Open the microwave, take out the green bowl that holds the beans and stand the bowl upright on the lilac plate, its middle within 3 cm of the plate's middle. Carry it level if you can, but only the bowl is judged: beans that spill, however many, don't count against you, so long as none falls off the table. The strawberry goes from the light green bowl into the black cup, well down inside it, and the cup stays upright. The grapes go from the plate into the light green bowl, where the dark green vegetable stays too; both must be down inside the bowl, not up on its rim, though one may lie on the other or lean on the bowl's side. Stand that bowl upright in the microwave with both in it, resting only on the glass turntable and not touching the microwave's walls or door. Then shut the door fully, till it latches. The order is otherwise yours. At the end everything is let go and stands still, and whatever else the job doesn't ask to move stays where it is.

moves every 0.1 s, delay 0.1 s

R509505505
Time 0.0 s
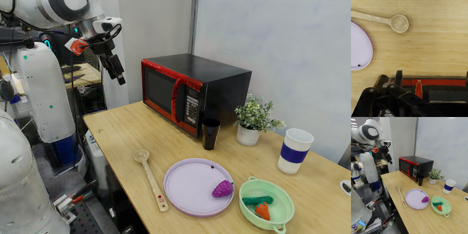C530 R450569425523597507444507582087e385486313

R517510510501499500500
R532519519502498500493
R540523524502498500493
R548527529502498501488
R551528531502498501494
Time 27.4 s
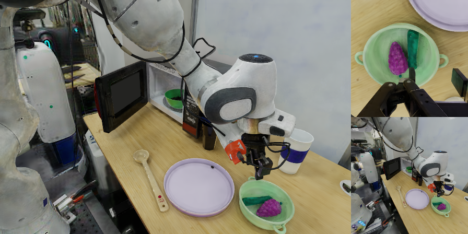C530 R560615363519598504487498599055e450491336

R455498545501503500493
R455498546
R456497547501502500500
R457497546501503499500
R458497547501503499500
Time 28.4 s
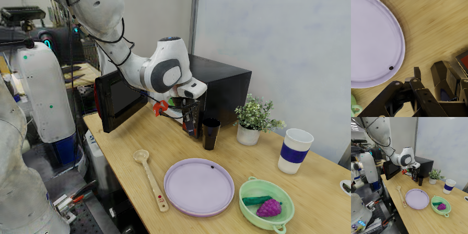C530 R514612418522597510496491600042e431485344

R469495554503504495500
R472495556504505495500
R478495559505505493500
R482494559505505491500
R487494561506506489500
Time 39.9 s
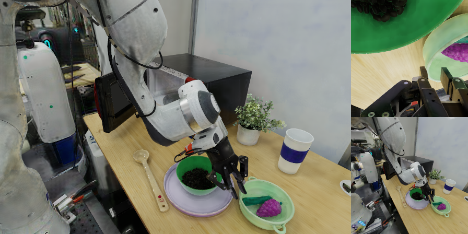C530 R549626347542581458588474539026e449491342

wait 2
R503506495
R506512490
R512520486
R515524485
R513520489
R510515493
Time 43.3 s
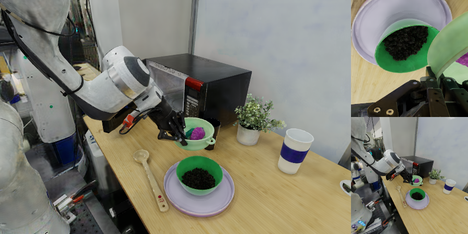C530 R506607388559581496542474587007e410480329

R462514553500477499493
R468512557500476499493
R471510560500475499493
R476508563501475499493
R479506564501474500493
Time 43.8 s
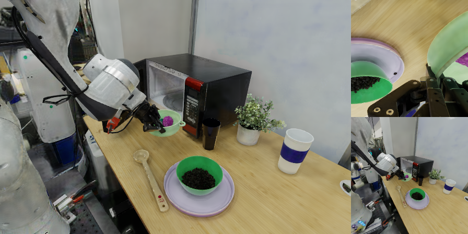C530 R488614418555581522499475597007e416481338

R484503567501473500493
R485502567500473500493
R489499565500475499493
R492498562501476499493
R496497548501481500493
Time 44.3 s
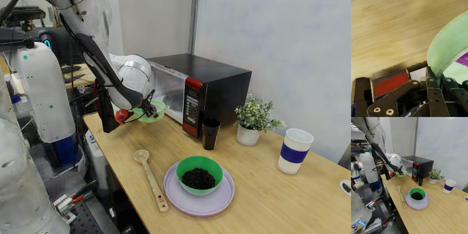C530 R480615449541581543458475587007e429486350

R499497537501486500493
R500497517500493499493
R500497505
R500498498
R501497499
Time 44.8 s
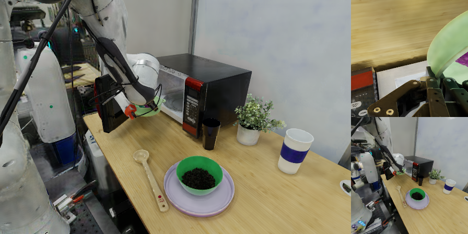C530 R479615461532580550444474579007e435490357

R501497499
R501497499
R500498499
hold
hold
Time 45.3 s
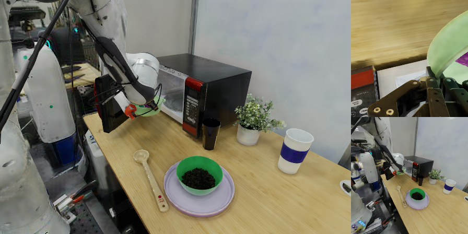C530 R479614461533580550444474579007e435489356

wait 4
R504500502500504500493
R507501505500507500493
R510502508499511500493
R512503510499514500493
R515503512499516500493
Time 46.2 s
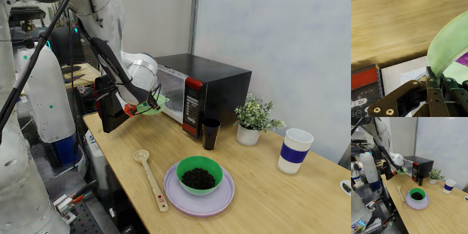C530 R482614463539580545455474585007e435490357

R516502514500517500493
R517502515500518500493
R517503515500518500493
R519503517500517500493
R522503519500517500493
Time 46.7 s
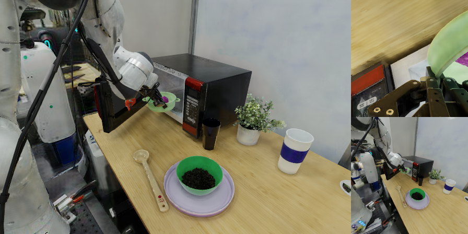C530 R492615470553580529487474596007e437494364

R530505526500514500493
R536506532500510500493
R539508533500504500493
R537510530
R524511521
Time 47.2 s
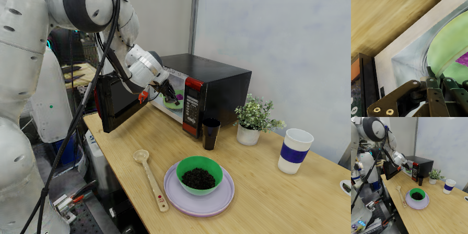C530 R509618483556580521502474597007e444504374

R515513515
R506509507
R504504504
R501503501499500500519
R501503501499500500519
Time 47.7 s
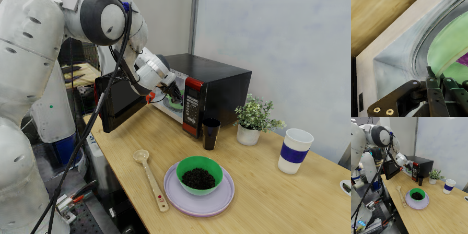C530 R513621487556580521502474596007e448509378

R501503501500500500518
R501502502500500500509
R501502501
R501502501
hold
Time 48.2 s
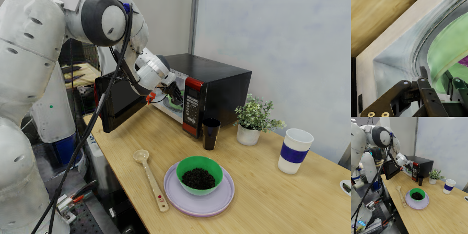C530 R514622487556580520502474597026e448510378

hold
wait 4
R493490498
R486480495
R475476486
R470481479
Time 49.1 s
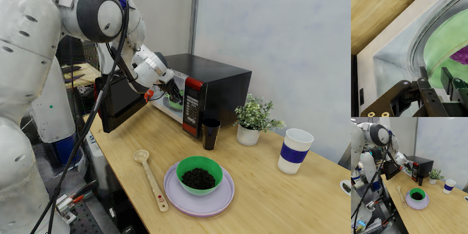C530 R509615486556580520502474597026e444505375

R462490470
R456493464
R462485462502506503500
R473476465503511506500
R495460475503518511492
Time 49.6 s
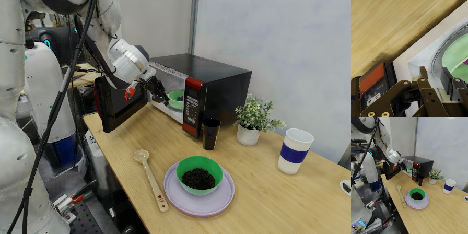C530 R492609471555582518509473596026e434493365

R505454479504523515492
R508443486504524518487
R503440489503523519493
R484444493500515517489
R470449496499508514495
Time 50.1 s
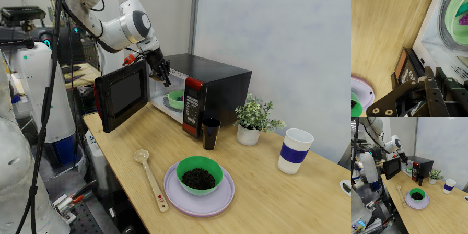C530 R492579463533594505555476580010e425486353

R451463499497498510493
R443469501495491507500
R437480504495486504500
R438484505495483501500
R438490504495480500500
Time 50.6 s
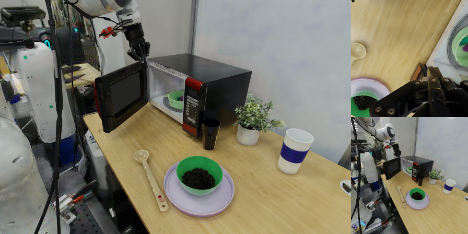C530 R463564465522598502542488590002e417483348

R436493504495479499500
R437497505495478498490
R437499506495477497497
R443500506495479497498
R448501506496481497500
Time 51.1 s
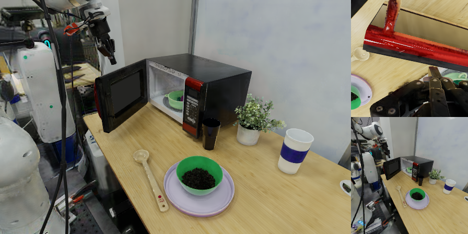C530 R429562468523597503501497600000e411483347

R465509505497486497500
R477518503498490498500
R496534499499496499500
R504544498
R508542497
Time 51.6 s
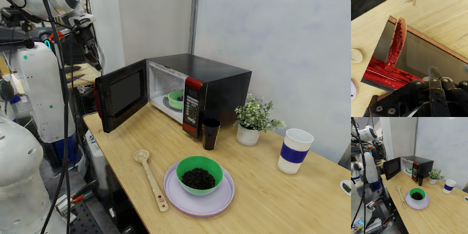C530 R418574468525597503486501599000e410483349

R506533498
R503514499
R501504499
hold
hold
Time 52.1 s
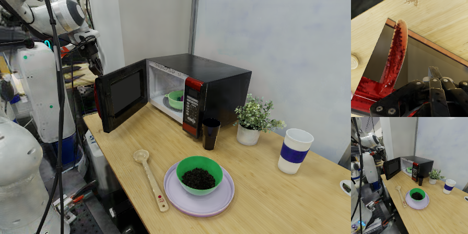C530 R419582468525597504486500599000e411484351

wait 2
R507500496
R514500494500499500500
R521500492500498500500
R521501491501497501500
R529501487500494500500
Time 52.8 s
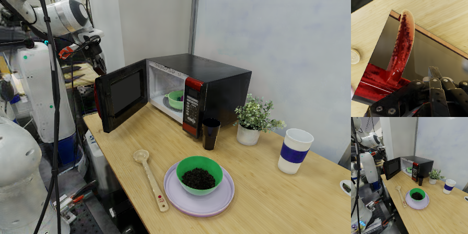C530 R427582465526597504484500599000e411483348

R539501484500492500500
R547501484500491501500
R547502487501490501500
R547502491501490501500
R547502494501491500500
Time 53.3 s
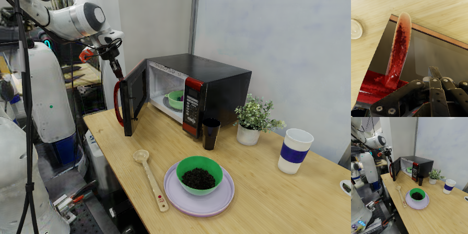C530 R447582459525597507470501595000e410482342

R547501499500491500500
R548502502500490500500
R545503507500491501500
R544502509501492501500
R538501511500492501500
